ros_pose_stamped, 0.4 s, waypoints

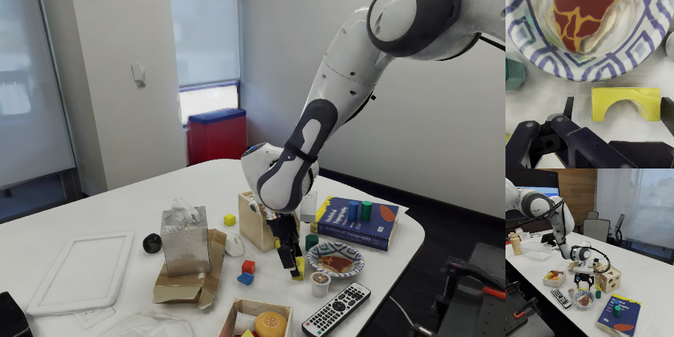R 554 -121 21, -30 -16 -94, -46 89 -1, 81. Camera 154 534 599, 60 -71 -36, -77 -64 -2
pose: {position: {x: 0.5541, y: -0.1213, z: 0.0211}, orientation: {x: 0.235, y: -0.957, z: 0.045, w: 0.167}}
gripper: {position: 0.0815}

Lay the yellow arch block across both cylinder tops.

pose: {position: {x: 0.5482, y: -0.1203, z: 0.0234}, orientation: {x: 0.236, y: -0.955, z: 0.044, w: 0.172}}
gripper: {position: 0.0823}
